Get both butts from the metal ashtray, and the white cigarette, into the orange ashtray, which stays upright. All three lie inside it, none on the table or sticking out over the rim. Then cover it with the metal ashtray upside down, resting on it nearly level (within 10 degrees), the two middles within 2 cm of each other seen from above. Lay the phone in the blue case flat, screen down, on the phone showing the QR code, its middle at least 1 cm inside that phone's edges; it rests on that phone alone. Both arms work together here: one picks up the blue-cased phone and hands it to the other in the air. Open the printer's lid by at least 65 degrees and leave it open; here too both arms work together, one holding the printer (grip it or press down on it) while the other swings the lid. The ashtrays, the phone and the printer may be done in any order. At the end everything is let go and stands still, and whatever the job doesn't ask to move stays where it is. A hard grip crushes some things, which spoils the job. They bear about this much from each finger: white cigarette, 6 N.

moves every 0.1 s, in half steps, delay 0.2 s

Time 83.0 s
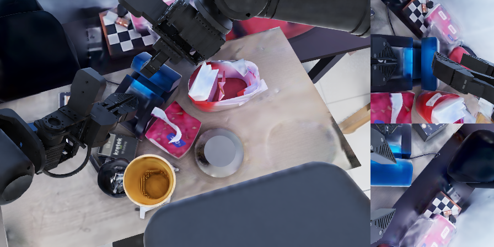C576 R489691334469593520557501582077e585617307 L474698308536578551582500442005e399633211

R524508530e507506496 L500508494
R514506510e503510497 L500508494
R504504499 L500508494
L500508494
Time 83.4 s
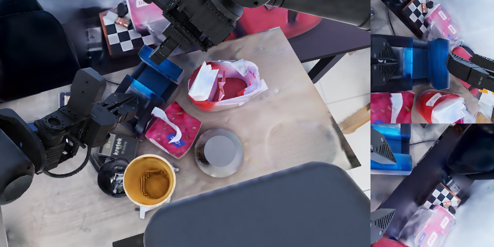C576 R493691341470593523558499581077e587616307 L474698308536578551582500442005e399633211

L500508494
L500508494
L500508494
L500508494
L500508494
R501490498 L498502491
R501480498 L495496488
R503446503 L487476480
R505418506 L485456475
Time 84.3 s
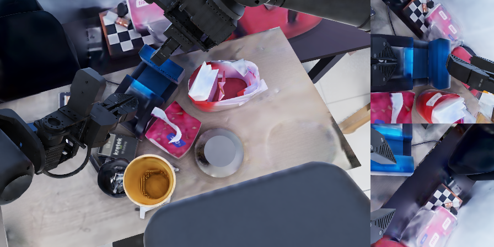C576 R494691340470593521558500581077e587617307 L474698308536578550582499442005e399633211

R518392516 L474438461
R533382522 L467428451
R532406526 L463422449
R522434519e514474502 L463424448
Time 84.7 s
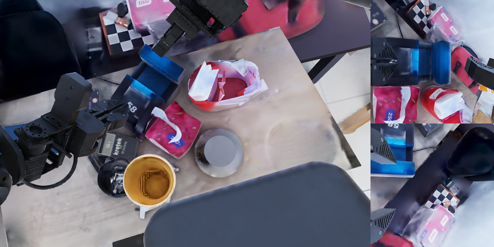C576 R496678339470593520558501582076e589611309 L471690302536579549582498442005e395625207

R510468507 L474444459
R500486506 L483464472
R499496504 L497484482
R499496502 L500496494
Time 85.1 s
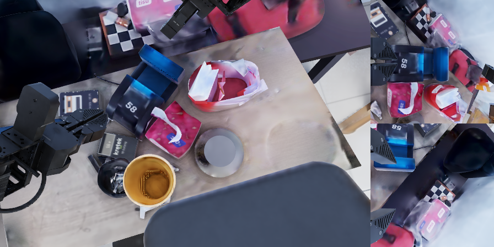C576 R501665342470593521558500581076e592605309 L463675292536579550582499443005e389605196

R498496501 L506502495
R498496501 L503502497
R498496501 L503502497
L503502497
L503500497
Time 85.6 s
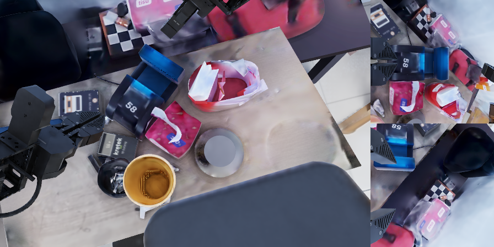C576 R501664343470593522558500581076e592605309 L462674291536579550582500442005e389601195

hold
hold
hold
hold
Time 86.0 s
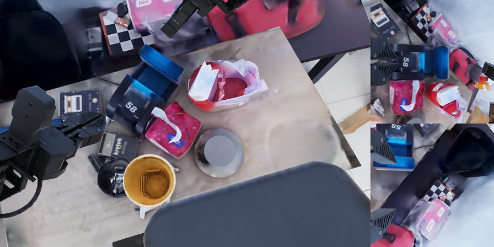C576 R501664343470593522558500581076e592604309 L463674291536579550582499442005e389601194

hold
hold
hold
hold
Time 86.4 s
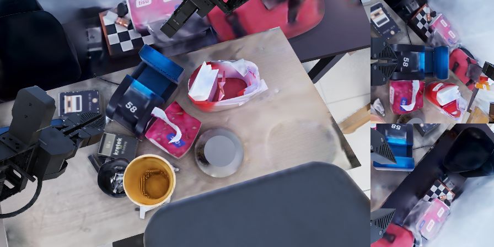C576 R501664343470593522558500581076e592604309 L463674291536579550582499442005e389601194

hold
hold
hold
hold
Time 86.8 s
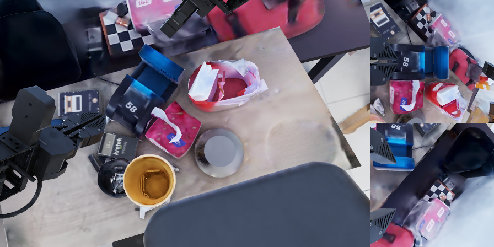C576 R501664343470593522558500581076e592604309 L463674291536579550582499442005e389601194

hold
hold
hold
hold
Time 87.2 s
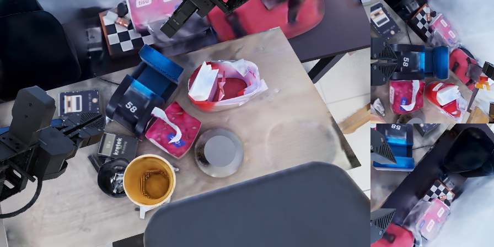C576 R501664343470593522558500581076e592604309 L463674291536579550582499442005e389601194

done
